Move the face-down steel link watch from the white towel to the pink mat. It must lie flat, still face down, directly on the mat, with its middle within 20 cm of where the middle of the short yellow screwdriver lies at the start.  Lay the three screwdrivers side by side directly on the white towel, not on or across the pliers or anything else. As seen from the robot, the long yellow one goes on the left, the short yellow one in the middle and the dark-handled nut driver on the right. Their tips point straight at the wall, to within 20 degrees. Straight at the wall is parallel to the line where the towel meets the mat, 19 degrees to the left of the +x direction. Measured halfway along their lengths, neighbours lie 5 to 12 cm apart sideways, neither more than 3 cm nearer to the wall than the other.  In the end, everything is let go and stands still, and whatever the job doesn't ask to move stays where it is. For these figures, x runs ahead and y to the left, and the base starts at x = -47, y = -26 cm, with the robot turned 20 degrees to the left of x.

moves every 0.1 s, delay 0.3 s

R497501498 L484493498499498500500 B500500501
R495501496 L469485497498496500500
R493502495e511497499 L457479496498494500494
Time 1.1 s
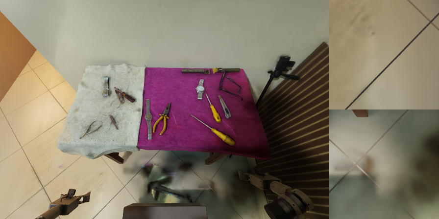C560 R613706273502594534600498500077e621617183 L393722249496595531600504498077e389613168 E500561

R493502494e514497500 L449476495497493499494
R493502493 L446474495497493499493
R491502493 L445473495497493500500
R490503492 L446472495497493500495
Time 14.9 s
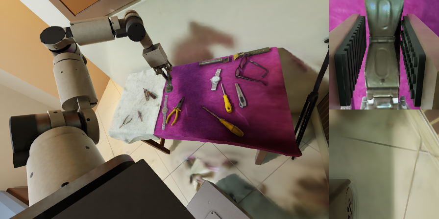C550 R567712190525594523572498430077e526612116 L448625384500600499600500494020e394523360 E549569

L540514485
L529524489
L515526493
L505526497
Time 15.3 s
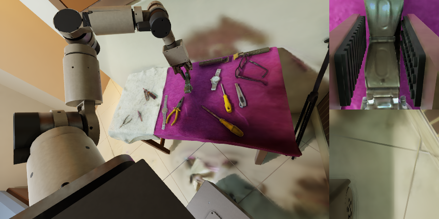C550 R567712190525594523572498430077e526612116 L470628376500600500600500492020e414522358 E549569

L500519499
L499512500
L500505500500501501517
L500501500500501501517
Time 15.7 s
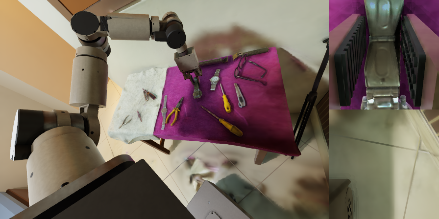C550 R575717188525594523572498430077e534616114 L482643372500600499600500492020e429532356 E549569

L500500500500500500515
hold
hold
hold
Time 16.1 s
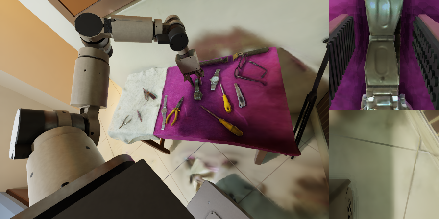C550 R567712190525594523572498430077e526612116 L474639374499600499600501491036e422528358 E549569

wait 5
L499487500
L499474500
L509464491500498500500
L518458481500497499500
L530473468501497499500
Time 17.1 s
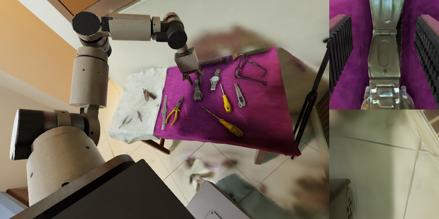C550 R567712190525594523572498430077e526612116 L474634374499600499600501491036e422525357 E549569

L539491458501496500500
L540499456500497500500
L538500458500497500500
L530500467500497500500
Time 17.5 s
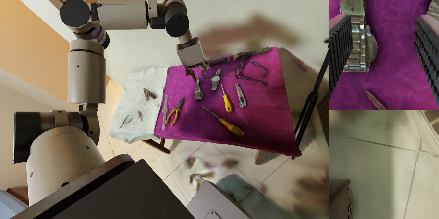C550 R567712190525594523572498430077e526612116 L486622361500600500600500498036e428518352 E549569

L523501475
L511501487
L502500496
hold
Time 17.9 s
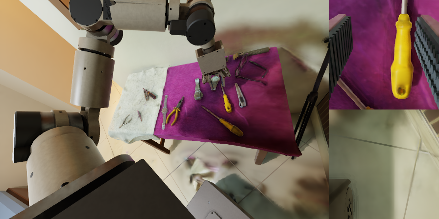C550 R567712190525594523572498430077e526612116 L500622347500600500600500501036e440517345 E549569

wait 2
L502509494
L504518488500499500500
L502525488
L502529490
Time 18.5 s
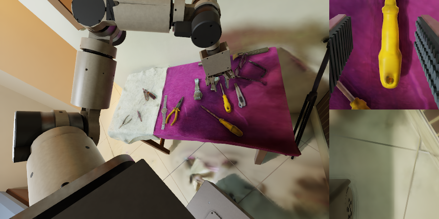C550 R567712190525594523572498430077e526612116 L501624345500600500600500502036e443519343 E549569

L501527494
L499523498
L499515500
L499510500
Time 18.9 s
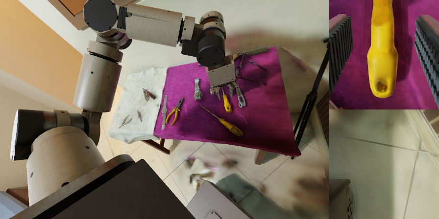C550 R567712190525594523572498430077e526612116 L502635341500600500600500502036e446523342 E549569

L500505500500500500464
L500502500500500500464
L500500500500500500476
L500500500500500500484
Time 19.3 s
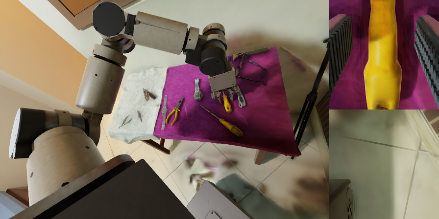C550 R567712190525594523572498430077e526612116 L502640341500600500600500502025e447526343 E549569

L500500500500500500484
L500500500500500500484
L500492500
L500483500
L500474500
L500469500
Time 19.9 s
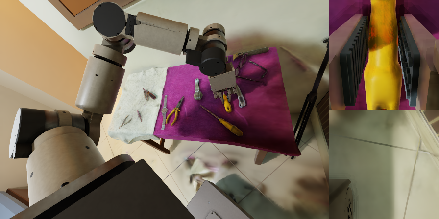C550 R567712190525594523572498430077e526612116 L502638341500600500600500502017e447525343 E549569

L501482500
L501496501
hold
hold
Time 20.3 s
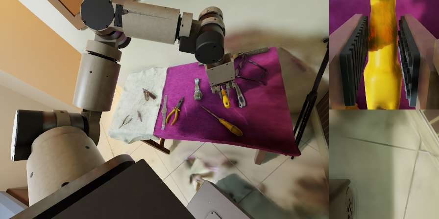C550 R567712190525594523572498430077e526612116 L502628341500600500600500502017e444521343 E549569

hold
L489498503
L478495506
L467494511500501500490
L459495513
L450496515500501500490
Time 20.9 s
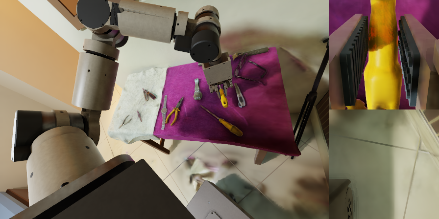C550 R575717188525594523572498430077e534616114 L505632340500600500600500502017e447523343 E549569

L443496518500502500490
L439497519
L437498519500502500490
L437498518
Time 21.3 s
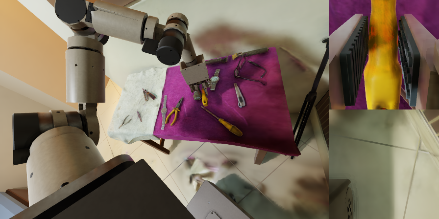C550 R575717188525594523572498430077e534616114 L483631346500600500600500499017e428519350 E549569

L438499518500501499490
L438500518500502499490e409576506
L437502517
L436502517499500500490
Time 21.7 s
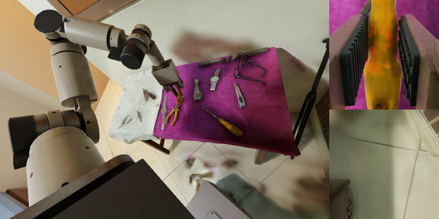C550 R575717188525594523572498430077e534616114 L456630355499600501600501495017e398527355 E549569

L437501518499501500490
L438501518500502500490
L438501519
L438500519500501499490
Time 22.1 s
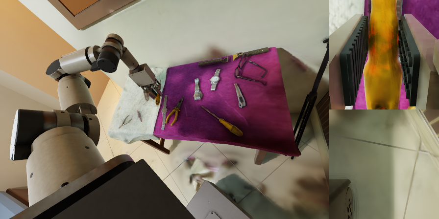C550 R567712190525594523572498430077e526612116 L420625365499600500600501492017e360545351 E549569

L438500518
L439501518500501500490
L440501518
L450509515500501499490
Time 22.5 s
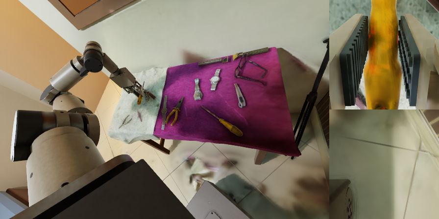C550 R567712190525594523572498430077e526612116 L396626372499600501599501490017e344554339 E549569

L460518512
L477525506e494499491
L491528502e496497496
L495521499
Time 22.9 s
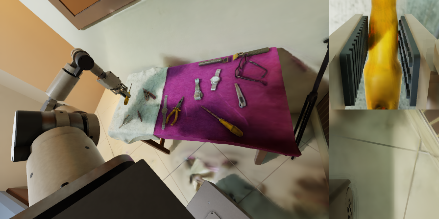C550 R567712190525594523572498430077e526612116 L371629380500600501599500487017e336560328 E549569

L498513499
L500506499499500501517
L500502500499500501517
L500500500500500500514
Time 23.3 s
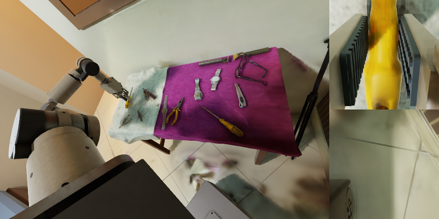C550 R567712190525594523572498430077e526612116 L368638380500600501599500487017e335560325 E549569

hold
hold
hold
hold
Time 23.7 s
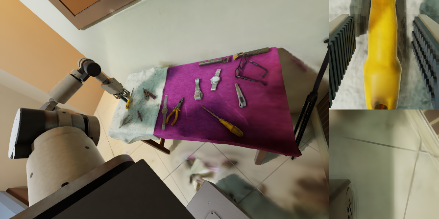C550 R567712190525594523572498430077e526612116 L368639380500600500599500488033e335560326 E549569

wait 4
L501487500
L501474501
L511466504501490499500
L521463505501479499500
L534476508500473500500
L543489510500471500500
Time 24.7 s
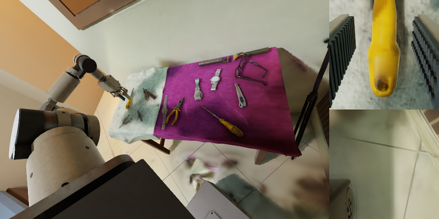C550 R567712190525594523572498430077e526612116 L370629380500600500600500495033e337559328 E549569

L546496509500471500505
L546498509500470500505
L538499508500474500506
L532500507500479500500
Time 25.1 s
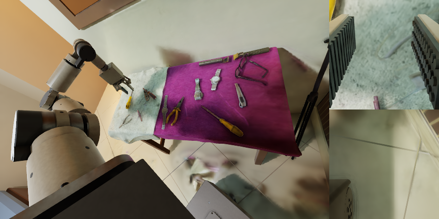C550 R567712190525594523572498430077e526612116 L387622384500600500592500539034e344554338 E549569

L517500503500489500500
L504500500
hold
hold
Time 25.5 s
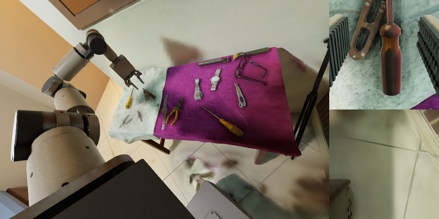C550 R567712190525594523572498430077e526612116 L400622387500600500577500564039e351550346 E549569

hold
L506504493
L512509486
L517513480
L520515476500499500500
L517520479
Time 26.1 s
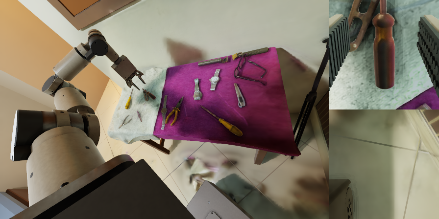C550 R575717188525594523572498430077e534616114 L410629381500600500576500565039e359554344 E549569

L513523484
L506522490
L502521496
L500515499
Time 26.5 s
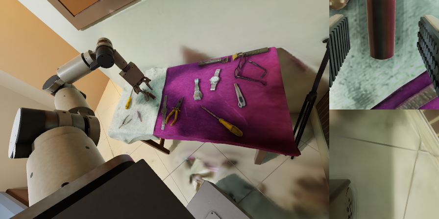C550 R575717188525594523572498430077e534616114 L418637373501600501575499566039e360554344 E549569

L499510499
L499505499499499500461
L499501500499499501461
L500500501500500500473
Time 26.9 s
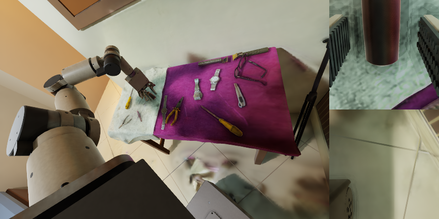C550 R575717188525594523572498430077e534616114 L418644372500600500576499565039e361555345 E549569

L501500500500500500481
L500500500500500500481
L500500500500500500481
L500491500
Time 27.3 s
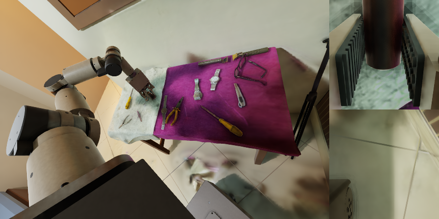C550 R575717188525594523572498430077e534616114 L418644372500600500575500566020e361555345 E549569

L500482500
L501475500
L501470500
L501482501
L501495502
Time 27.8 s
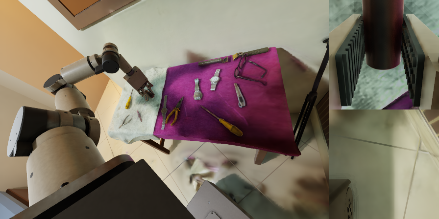C550 R575717188525594523572498430077e534616114 L418637372500600499575501566020e361554345 E549569

hold
hold
hold
L489500498500511500490
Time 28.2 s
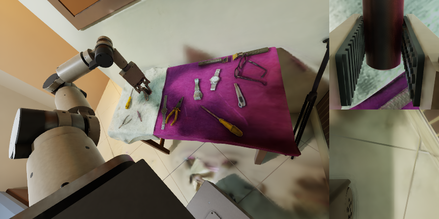C550 R575717188525594523572498430077e534616114 L418633372500600500575500566020e360554344 E549569

L478499497500521500490
L471498496500526500490
L467497496500530500490
L466498496500530499490
L466499496501530499490
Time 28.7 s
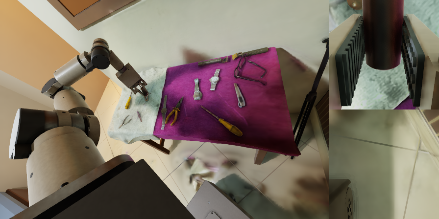C550 R575717188525594523572498430077e534616114 L410632371500600500591501542020e355557340 E549569

L469509496501527500490
L472518496500523500490
L482523497499512500490
L492525498
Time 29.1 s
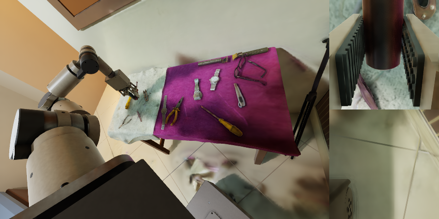C550 R575717188525594523572498430077e534616114 L396633369500600501600500497020e347561330 E549569

L497519499e497493498
L499512499e499492500
L498506498500500501517
L499502499500500501517
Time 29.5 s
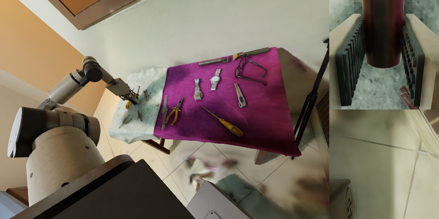C550 R567712190525594523572498430077e526612116 L384637371501600500599499487020e336558328 E549569

L500501500500500500515
hold
hold
hold
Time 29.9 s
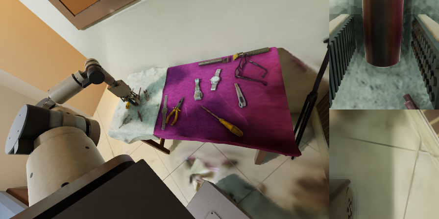C550 R567712190525594523572498430077e526612116 L383639371500600500599500487035e336556328 E549569

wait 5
L500486500
L501472500
L516464498500496500500
L529459494500492500500
L546475491501491499500
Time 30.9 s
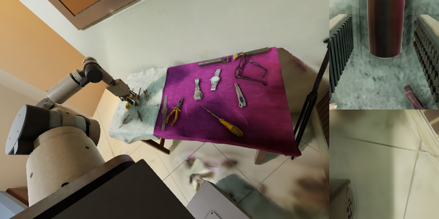C550 R567712190525594523572498430077e526612116 L383633370500600500599500487035e337556330 E549569

L558492488501490499500
L560499484500490500500
L560500483500490501500
L558500479500490501500
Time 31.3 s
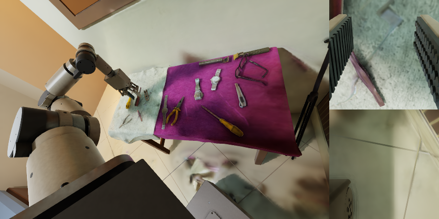C550 R567712190525594523572498430077e526612116 L401623366500600500600500502035e346553340 E549569

L558500476500490500500
L557501473500490500500
L556501472500490500500
L555500470500490500500
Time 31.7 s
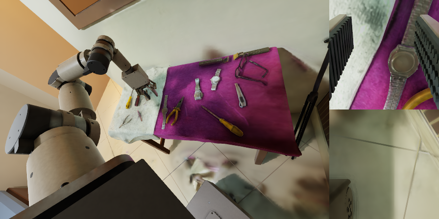C550 R567712190525594523572498430077e526612116 L427622358500600500598500520035e365547354 E549569

L555500469500490500500
L555500469500490500500
L554500468500489500500e566497499
L553500467500489500500e565498493
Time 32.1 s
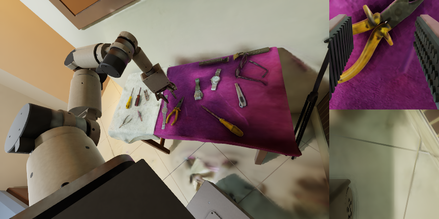C550 R567712190525594523572498430077e526612116 L452623345500600500593500536035e390544361 E549569

L553500465500490500500
L550499466500490501500
L548500468500490500500
L538500475500492500505
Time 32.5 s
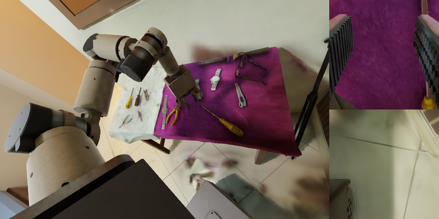C550 R567712190525594523572498430077e526612116 L475623331500600500585500552035e417540359 E549569

L529500480500495500505
L515498494502497500500
L503498502e505486493
hold
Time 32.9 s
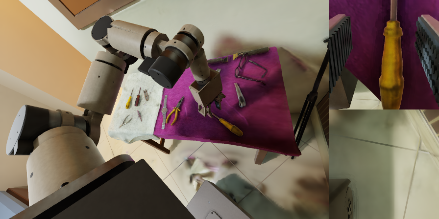C550 R567712190525594523572498430077e526612116 L492623319500600499579501562039e436531351 E549569

hold
hold
hold
L504508494500501500500
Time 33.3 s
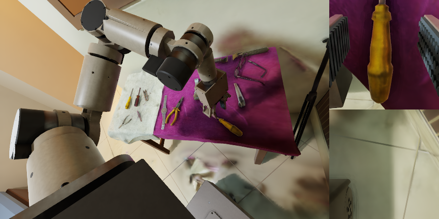C550 R575717188525594523572498430077e534616114 L501627317500600500578500563039e448528344 E549569

L507517488499502499500
L506524488e517491484
L506528490e521491480
L503525496
L500521499
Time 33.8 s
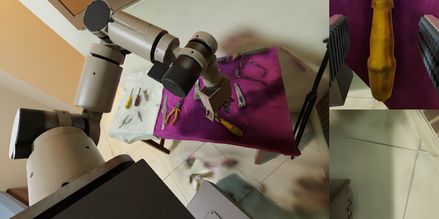C550 R575717188525594523572498430077e534616114 L503634313501600499579500561039e452528342 E549569

L500515500
L499510500
L499505500500501500461e505494492
L500501500500501500461e504495494
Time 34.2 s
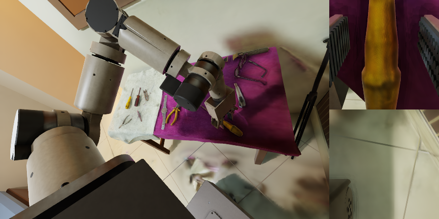C550 R575717188525594523572498430077e534616114 L504643312501600499579500561039e457526336 E549569

L500500501501500500472
L500500500500500500481
L500500500500500500481
L500500500500500500481
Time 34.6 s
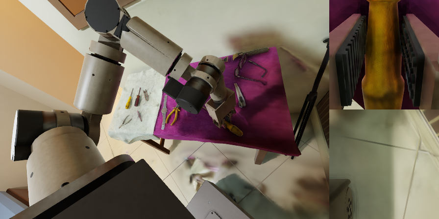C550 R575717188525594523572498430077e534616114 L504644312501600500580500560020e458526335 E549569

L500491500
L500482500
L501475500
L501470500e495470487
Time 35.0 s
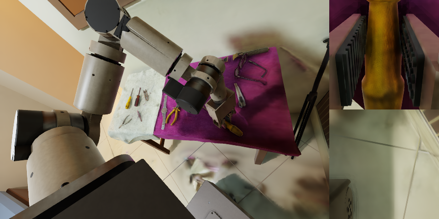C550 R575717188525594523572498430077e534616114 L504643312500600499580500560020e458524334 E549569

L501482501e499477487
L501495503
hold
hold
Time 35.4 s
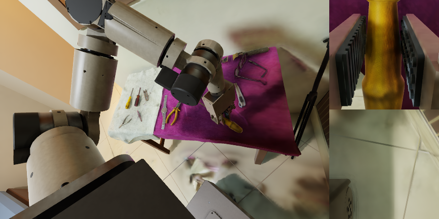C550 R575717188525594523572498430077e534616114 L504633312501600499580500560020e456517333 E549569

L491499506500501500490
L481499512500503500490
L472499519500505500490e481484507
L467498523500505500490e477482508
L460497529501506500490
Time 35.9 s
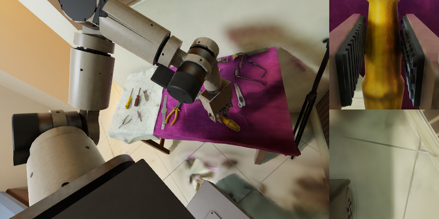C550 R575717188525594523572498430077e534616114 L501633314501600499581500559020e453515333 E549569

L453498532500508500490
L449497534500508500490
L448497534500508500490
L448500531498507499490
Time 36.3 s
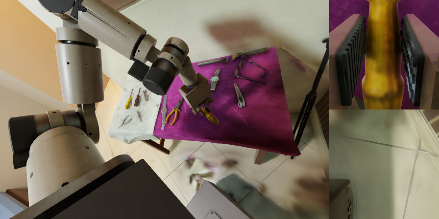C550 R575717188525594523572498430077e534616114 L483632326500600500587500549020e435517343 E549569

L444501532498506499490
L444500531499507500490e428556494
L444501528499508500490
L444500527500508500490
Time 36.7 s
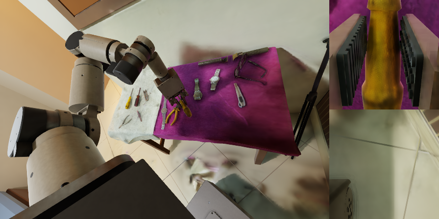C550 R575717188525594523572498430077e534616114 L460631341500600500593500537019e400544358 E549569

L443499528500507500490
L442500526500507500490
L441500524500508500490
L440500522500508500490
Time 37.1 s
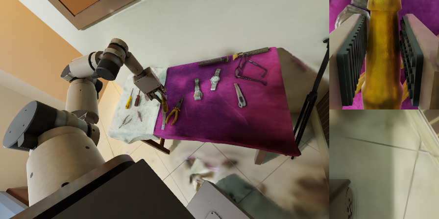C550 R567712190525594523572498430077e526612116 L430626354500600500597500525019e368551355 E549569

L440500521500507500490
L439500519500507500490
L438500518500508500490
L438500517500508500490
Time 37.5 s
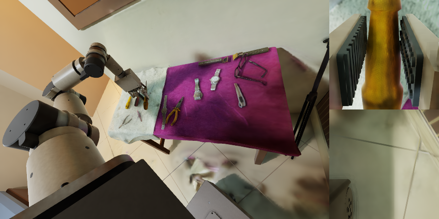C550 R575717188525594523572498430077e534616114 L409630363500600500599500510019e353557337 E549569

L439500516500507500490
L441501515500507501490
L442501515500507501490
L453510512500505500490
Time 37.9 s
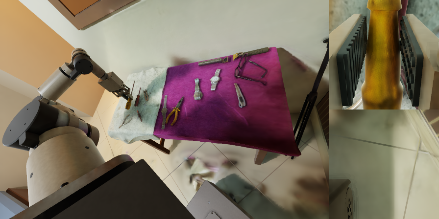C550 R567712190525594523572498430077e526612116 L375626373500600500600500497019e334552326 E549569

L464520510500504500490
L478524505
L491525501
L496519499
